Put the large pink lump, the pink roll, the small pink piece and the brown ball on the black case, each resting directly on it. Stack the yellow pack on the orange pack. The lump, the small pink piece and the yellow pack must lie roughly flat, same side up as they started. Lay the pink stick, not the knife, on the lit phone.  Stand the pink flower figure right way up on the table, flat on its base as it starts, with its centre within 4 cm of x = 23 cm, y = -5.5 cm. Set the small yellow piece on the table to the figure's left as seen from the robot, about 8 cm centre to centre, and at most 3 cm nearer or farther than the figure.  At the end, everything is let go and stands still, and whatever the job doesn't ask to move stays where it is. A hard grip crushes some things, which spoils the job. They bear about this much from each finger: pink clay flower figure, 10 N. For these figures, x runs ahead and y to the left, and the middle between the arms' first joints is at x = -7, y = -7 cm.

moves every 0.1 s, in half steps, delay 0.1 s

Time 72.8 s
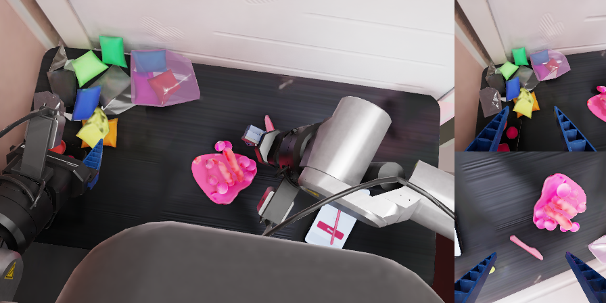C579 R524720292482597515416477549100e586632241 L442701296524564573595499470064e409641183

R553506516478562514500
R553506516478562514500
R553506516480562513500
R555506517480562513500
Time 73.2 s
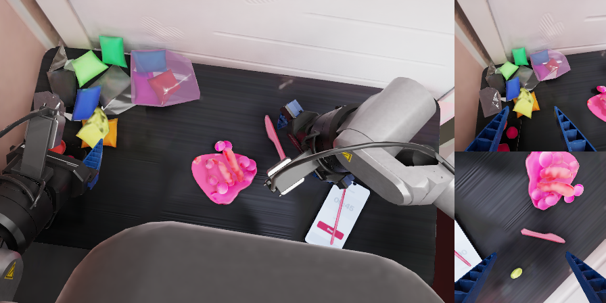C579 R534721294477597509448480583100e588632238 L442701296524564573595499470064e409641183

R557506517478562514500
R560506519478562514500
R564508520480560513500
R566508520480558513500e497508492
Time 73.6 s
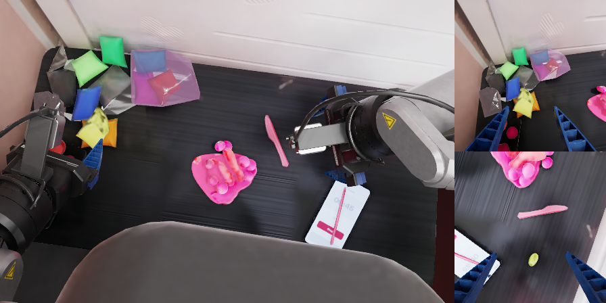C579 R546723298469595505496493600100e588633237 L442701296524564573595499470064e409641183

R553506516485542508500e495508495
R534504511491528508500
R515502506495514505500
R509500503
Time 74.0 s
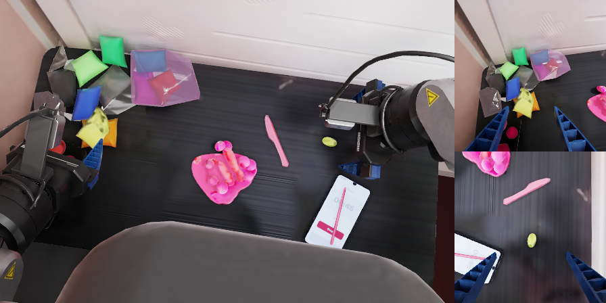C579 R553724300466594505513500599100e588633236 L442701296524564573595499470064e409641183

hold
hold
hold
R494506503502500500460
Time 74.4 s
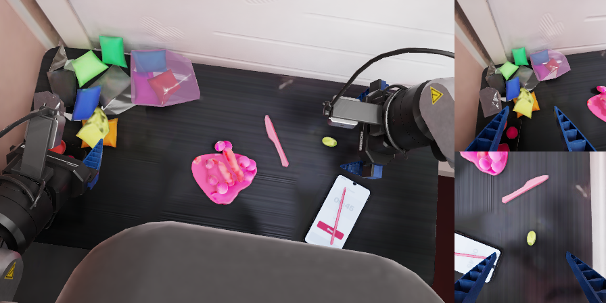C579 R553724300466594505513500599100e588634236 L442701296524564573595499470064e409641183

R492516501502500500460
R492522499500500500460
R493526497498500498464
R492524499500500498477
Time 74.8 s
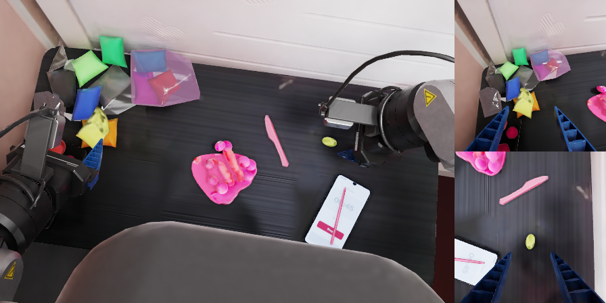C579 R551727300466594505514499599043e586635237 L442701296524564573595499470064e409641183

R490522502500500500490
R490528502
R488534502
R488530500
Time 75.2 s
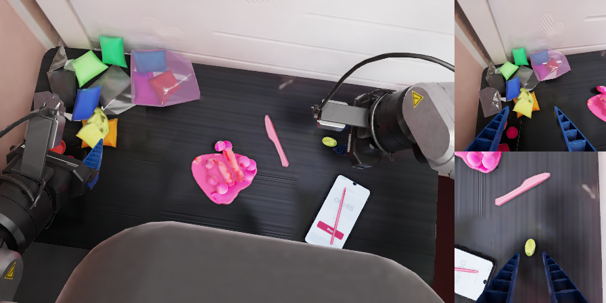C579 R549732301466594506514499599033e582637238 L442701296524564573595499470064e409641183

R490522500
R494516501
R496512501
R500508500
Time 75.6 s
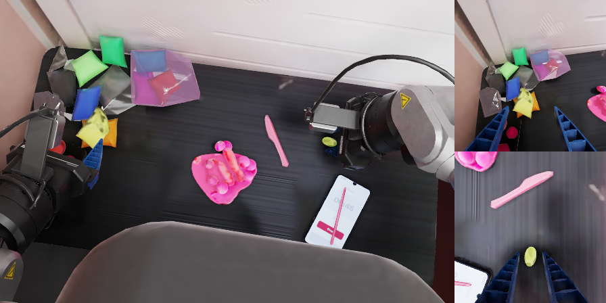C579 R548736301466594505514499599033e579638240 L442701296524564573595499470064e409641183

R500504500
hold
hold
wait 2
R500500498500500500466
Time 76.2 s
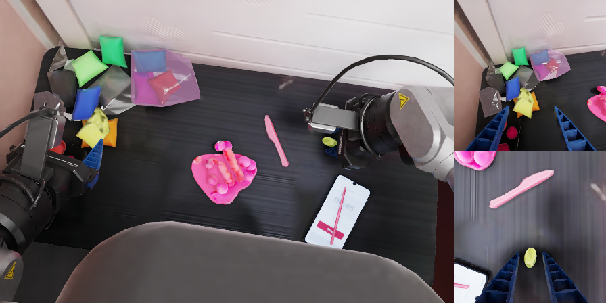C579 R548736301466594505514499599033e579638240 L442701296524564573595499470064e409641183

R500500498500500500466
R500500498500500500480
R502500500500500500487
R502500500500500500487
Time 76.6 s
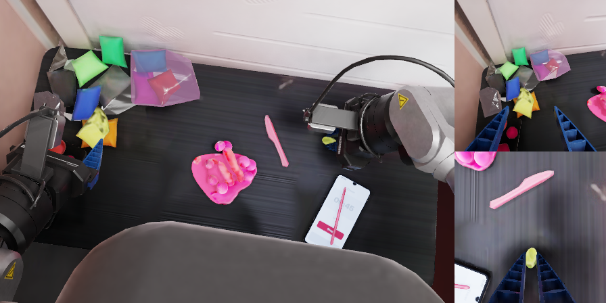C579 R548736301466594505513499599014e580638239 L442701296524564573595499470064e409641183

R502500500500500500487
R502474500
R500450500
R500442502
R500448502
R500470502
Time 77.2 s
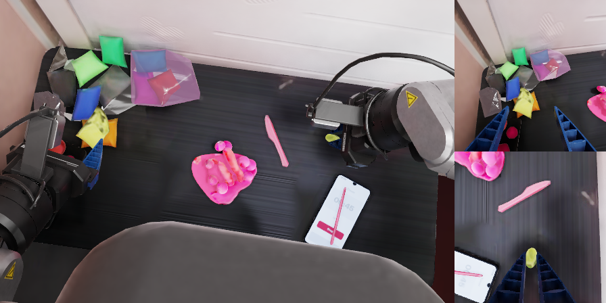C579 R548726300466594505514500599014e584636238 L442701296524564573595499470064e409641183

R499490504
R500498502
hold
R475492498
R450488494
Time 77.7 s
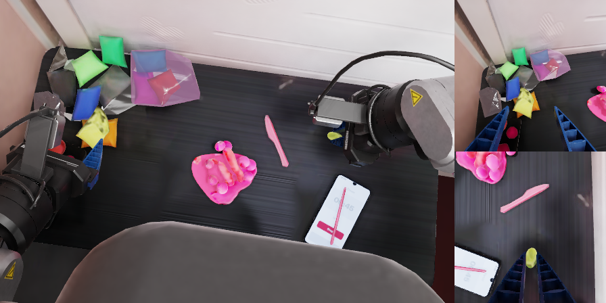C579 R547725301466594506515499599014e585636238 L442701296524564573595499470064e409641183

R407482487501498504490
R377478479
R359482478501496506490
R359488478503496508490
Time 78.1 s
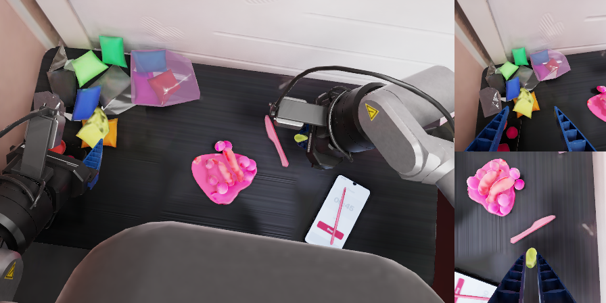C579 R525721298465593506515500599014e580638238 L442701296524564573595499470064e409641183

R359492478501496508490
R359494478501496508490
R359496480501498506490
R359496480501498506490e414526510
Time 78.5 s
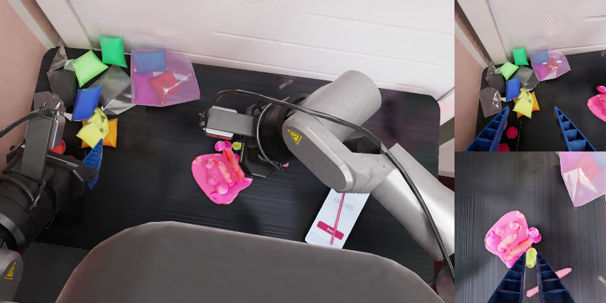C579 R498721294461592506515499599014e568644241 L442701296524564573595499470064e409641183

R379510481e418522507
R398524482501498504490
R443544489
R475552496
